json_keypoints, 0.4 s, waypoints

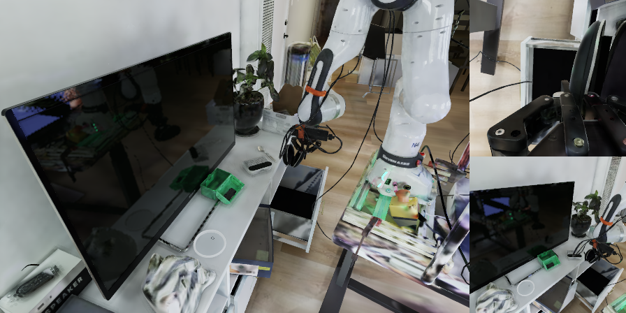R 333 -20 646, 0 0 -100, 96 27 0, 9. Camera 12 960 1301, 49 -67 -56, -81 -58 0
{"arm": {"points": [332.8, -19.5, 765.5, 319.0, -23.8, 645.5, 347.1, -15.8, 645.5]}}

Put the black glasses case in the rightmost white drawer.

{"arm": {"points": [340.5, -144.8, 645.3, 330.1, -147.3, 525.3, 349.5, -141.9, 525.2]}}
